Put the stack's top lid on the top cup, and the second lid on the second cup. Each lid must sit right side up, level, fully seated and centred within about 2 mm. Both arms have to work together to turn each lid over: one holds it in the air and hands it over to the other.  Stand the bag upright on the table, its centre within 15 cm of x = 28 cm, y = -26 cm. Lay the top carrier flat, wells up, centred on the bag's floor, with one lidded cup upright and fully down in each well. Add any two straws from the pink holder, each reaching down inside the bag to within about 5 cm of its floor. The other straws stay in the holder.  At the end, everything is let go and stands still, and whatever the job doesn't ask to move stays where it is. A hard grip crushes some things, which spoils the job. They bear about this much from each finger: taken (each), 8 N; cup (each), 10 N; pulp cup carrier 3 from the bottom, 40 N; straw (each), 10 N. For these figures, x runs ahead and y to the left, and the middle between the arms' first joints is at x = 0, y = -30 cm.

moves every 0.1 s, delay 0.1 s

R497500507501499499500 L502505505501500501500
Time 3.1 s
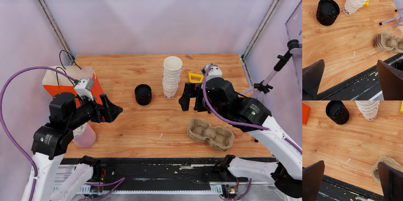C559 R539660346466555576594526523086 L464659336554541573582455465085

R494499514501497498500 L504509510503500502500
R488498528503495496500 L507518521506499504500
R483495539505492495500 L510519529510499505500
R479487544508491497500 L511517534513498506500
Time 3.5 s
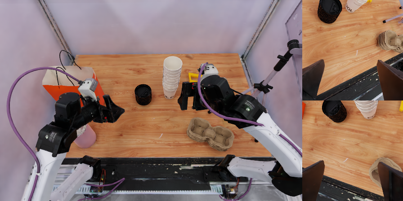C559 R538663349467559574594522524086 L465665339553544572583456465085

R477480546510489498460 L510513538516498506460
R476477547511488499460 L511511541518498506460
R476476549512488498460 L511512542518498506460
R481479536510490500479 L508503532516498504472
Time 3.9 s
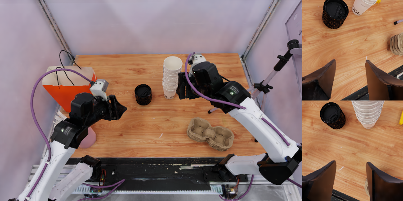C559 R532664364465560572593515533043 L469677349550543575586466463043

R481480536510490499484 L509502533516498504477
R481479538510490499494 L510502534518498504490
R478476547512490498500 L512509538518499506500
R482481538510492499500 L509503530515499504500
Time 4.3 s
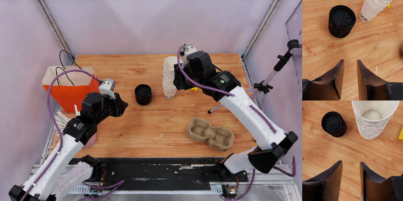C559 R527663374461558571591511541027 L472684357546540579589474461020

R483483536509491498500 L510502532516499504500
R484481536509491498500 L511502533517499504500
R482478542511490498500 L513505536519500505500
R487484532508492498500 L510502529515499504500
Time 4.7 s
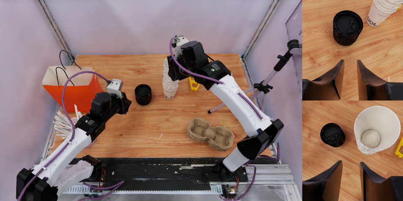C559 R522661385458557571588505548027 L474693365543538582590483460020

R490489522507494498500 L509498527515499503500
R493486516506495500500 L509491526516499502500
R494483513507496501500 L510494526515500502500
R495484513506497501500 L508499522513500503500
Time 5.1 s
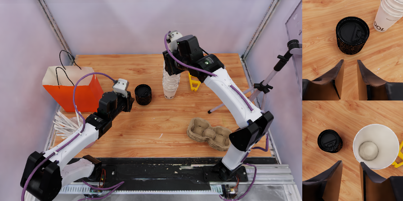C559 R519661390456556570585502552027 L477698372541534585591491460020

R496488511505497500500 L507496518512500502500
R496488511505498501500 L507491515512500501500
R497489509504498501500 L506490513511500500500
R499489507504499501500 L505491511509500500500
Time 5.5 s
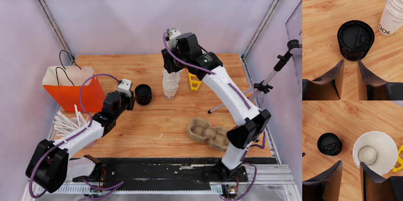C559 R519661392456556570585500553027 L478701377540531586591496459020

R499488506504499502500 L504493510508500500500
R499488505503499501500 L504494510508500501500
R499488505503499502500 L505495510508500501500
R499489505503499501500 L504494507507500501500
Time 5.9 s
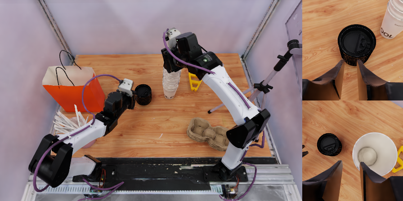C559 R518660393455555570584500554027 L479702379539529587591498460020

R500493503 L503491505506500500500
R500495502 L502489503505500499500
R499497501 L502489502505500499500
L502490502505500499500
